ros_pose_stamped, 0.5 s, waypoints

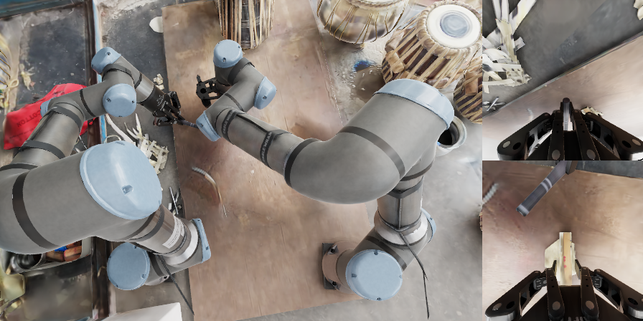R 519 83 22, -6 6 -100, 94 34 -4, 42. L 464 247 57, -17 -45 -88, 94 -35 0, 15. Camera 82 -3 968, 26 4 -97, 3 -100 -3
right_pose: {position: {x: 0.5191, y: 0.0832, z: 0.0220}, orientation: {x: -0.573, y: -0.818, z: -0.007, w: 0.041}}
right_gripper: {position: 0.0425}
left_pose: {position: {x: 0.4635, y: 0.2471, z: 0.0568}, orientation: {x: 0.795, y: 0.553, z: -0.204, w: 0.141}}
left_gripper: {position: 0.0147}

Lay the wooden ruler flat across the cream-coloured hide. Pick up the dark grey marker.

right_pose: {position: {x: 0.5184, y: 0.0687, z: 0.0496}, orientation: {x: -0.568, y: -0.821, z: -0.058, w: 0.009}}
right_gripper: {position: 0.0541}
left_pose: {position: {x: 0.4677, y: 0.2365, z: 0.0567}, orientation: {x: 0.795, y: 0.554, z: -0.204, w: 0.141}}
left_gripper: {position: 0.0003}
